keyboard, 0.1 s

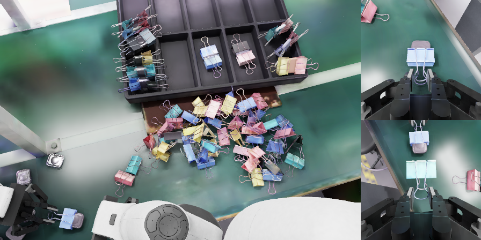R -154 833 49, -41 91 5, 20 3 98, 25. L -354 892 83, 55 83 -11, -16 -3 -99, 22. Camera 936, 0 93 37, 100 0 0

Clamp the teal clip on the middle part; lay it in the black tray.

R> f7 x25 L> x22
